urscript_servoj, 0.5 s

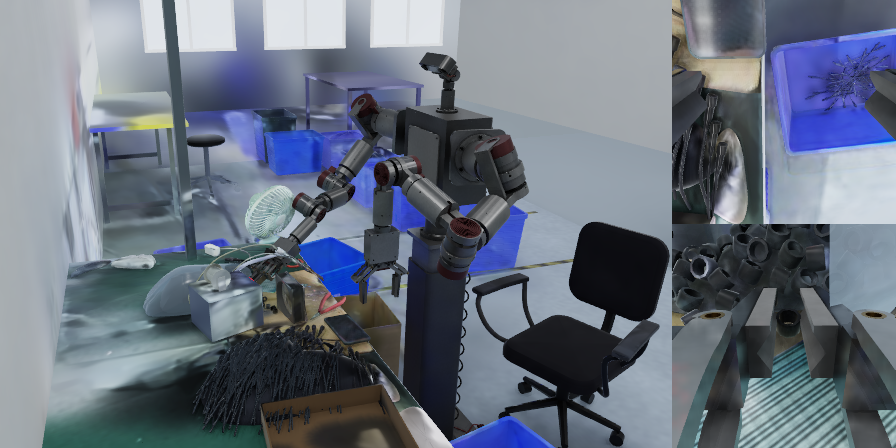R joints 139 -95 -115 -47 -2 33 25, 613 -15 24, 80 37 -47, 42 -91 -1, 13. L joints 22 44 -37 -110 -83 109 14, 349 394 124, 0 -2 -100, -100 -4 0, 82. Camera 938 1675 853, -32 -88 -34, -94 34 0
servoj([2.4340, -1.6605, -2.0125, -0.8251, -0.0377, 0.5706, 0.4333]) # right
rq_move(214) # right
servoj([0.3836, 0.7765, -0.6426, -1.9141, -1.4464, 1.9047, 0.2424]) # left
rq_move(2) # left

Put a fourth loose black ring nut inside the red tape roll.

servoj([2.3198, -1.5743, -2.0006, -1.1311, 0.0682, 0.7442, 0.3317]) # right
rq_move(255) # right
rq_move(0) # left
